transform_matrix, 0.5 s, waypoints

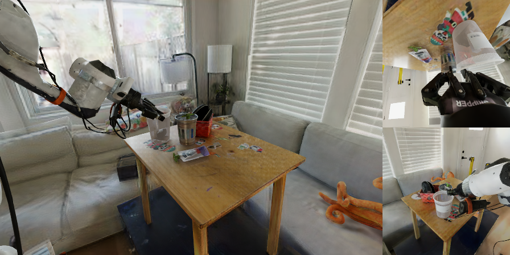R 562 194 135, 72 -31 -62, 50 85 16, 34. Camera 133 -437 385, 64 67 -38, 72 -70 -3
matrix: -0.485 0.498 0.718 0.562 0.423 0.853 -0.306 0.194 -0.765 0.155 -0.625 0.135; gripper: 0.034

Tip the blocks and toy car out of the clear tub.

matrix: -0.481 0.497 0.722 0.562 0.452 0.846 -0.282 0.200 -0.752 0.191 -0.631 0.127; gripper: 0.000
